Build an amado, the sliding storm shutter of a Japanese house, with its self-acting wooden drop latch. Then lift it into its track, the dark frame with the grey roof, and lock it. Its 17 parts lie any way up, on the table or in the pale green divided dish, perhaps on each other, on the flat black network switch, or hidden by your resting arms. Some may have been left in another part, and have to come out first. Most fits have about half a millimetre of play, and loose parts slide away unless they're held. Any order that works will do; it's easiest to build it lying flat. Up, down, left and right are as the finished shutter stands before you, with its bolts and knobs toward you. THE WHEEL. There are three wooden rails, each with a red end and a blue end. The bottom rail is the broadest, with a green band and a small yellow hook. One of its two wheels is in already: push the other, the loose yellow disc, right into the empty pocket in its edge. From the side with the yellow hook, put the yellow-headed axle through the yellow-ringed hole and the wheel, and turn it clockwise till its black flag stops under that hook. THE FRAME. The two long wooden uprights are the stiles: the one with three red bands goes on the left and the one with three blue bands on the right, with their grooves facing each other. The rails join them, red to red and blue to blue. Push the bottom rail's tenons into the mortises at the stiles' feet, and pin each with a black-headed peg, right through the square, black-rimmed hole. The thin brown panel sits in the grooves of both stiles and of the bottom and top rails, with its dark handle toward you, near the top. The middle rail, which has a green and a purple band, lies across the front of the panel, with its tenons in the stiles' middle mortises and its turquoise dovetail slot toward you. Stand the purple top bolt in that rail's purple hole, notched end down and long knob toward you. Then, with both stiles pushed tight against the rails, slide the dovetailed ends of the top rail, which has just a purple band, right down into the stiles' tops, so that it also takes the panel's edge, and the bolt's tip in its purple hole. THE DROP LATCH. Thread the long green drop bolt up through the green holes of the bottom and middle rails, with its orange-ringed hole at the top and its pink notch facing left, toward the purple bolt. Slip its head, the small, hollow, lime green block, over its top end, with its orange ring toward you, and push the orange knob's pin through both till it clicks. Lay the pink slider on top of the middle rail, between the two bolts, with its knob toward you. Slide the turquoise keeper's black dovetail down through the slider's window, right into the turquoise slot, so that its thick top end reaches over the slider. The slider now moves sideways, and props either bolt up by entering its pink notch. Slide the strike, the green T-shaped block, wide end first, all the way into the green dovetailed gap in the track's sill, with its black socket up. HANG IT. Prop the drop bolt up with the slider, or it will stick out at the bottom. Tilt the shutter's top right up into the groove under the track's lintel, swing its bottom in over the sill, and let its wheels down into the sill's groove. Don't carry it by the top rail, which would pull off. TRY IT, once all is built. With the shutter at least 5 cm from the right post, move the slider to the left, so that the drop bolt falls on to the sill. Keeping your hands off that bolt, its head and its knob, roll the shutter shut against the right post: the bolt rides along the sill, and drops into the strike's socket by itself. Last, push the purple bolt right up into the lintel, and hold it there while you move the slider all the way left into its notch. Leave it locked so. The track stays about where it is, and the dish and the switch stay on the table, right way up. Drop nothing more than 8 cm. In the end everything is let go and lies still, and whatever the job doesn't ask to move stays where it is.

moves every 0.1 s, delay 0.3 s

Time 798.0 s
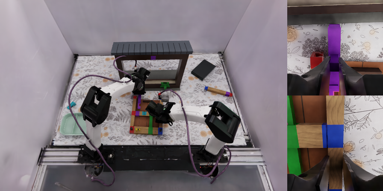C559 R519735347503588548600501492020 L486729391502587550600499499013

R508508493497500497490 L501498501
R508508493497500496490 L501498500
R508508493497500496490 L500498500
R508508493496500496490
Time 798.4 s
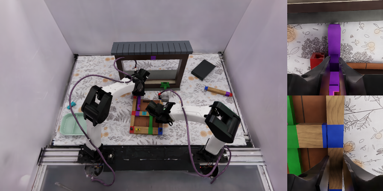C559 R519735347503588548600501492020 L485732390502588548600499498013

R508508493497500497490
R507508494497500497490
R507507494497500497490
R508508493497500497490
R508508493497500496490
R508508493497500497490
R508508493496500496490
R508508493497500496490
R508508493497500496490
R507507494497500497490
R507507494497500497490 L500499498
R507508494497500497490 L499499496
R507508494497500497490 L499500495500501501490
R507508493497500497490 L498499494
R508508493497500496490 L500497496
R508508493497500496490 L500497497
R508508493496500496490 L500497498
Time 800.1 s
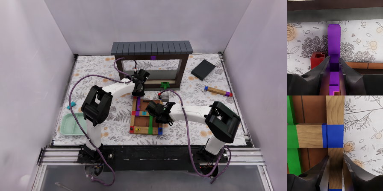C559 R519735347503588548600501492020 L485732389501588548600500498013

R508508493497500497490 L500497499
R507507494497500497490 L500497499
R507507494497500497490 L501497499
R508508493497500497490 L501497500
